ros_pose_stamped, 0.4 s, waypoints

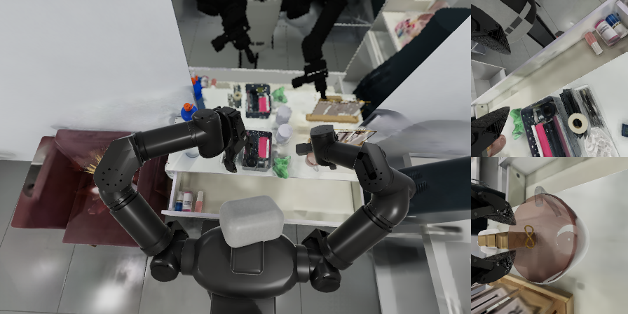R 436 -427 39, -1 -50 -87, 100 -1 -1, 48. L 339 16 209, -27 -25 -93, 86 -50 -11, 92. Camera 58 32 1018, 36 2 -93, 6 -100 0
right_pose: {position: {x: 0.4358, y: -0.4269, z: 0.0389}, orientation: {x: 0.685, y: 0.681, z: -0.187, w: 0.180}}
right_gripper: {position: 0.0485}
left_pose: {position: {x: 0.3388, y: 0.0158, z: 0.2094}, orientation: {x: 0.848, y: 0.496, z: -0.181, w: 0.039}}
left_gripper: {position: 0.0924}

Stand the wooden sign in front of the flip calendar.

right_pose: {position: {x: 0.4341, y: -0.3969, z: 0.1289}, orientation: {x: 0.684, y: 0.682, z: -0.182, w: 0.184}}
right_gripper: {position: 0.0920}
left_pose: {position: {x: 0.3385, y: 0.0166, z: 0.2086}, orientation: {x: 0.848, y: 0.496, z: -0.182, w: 0.040}}
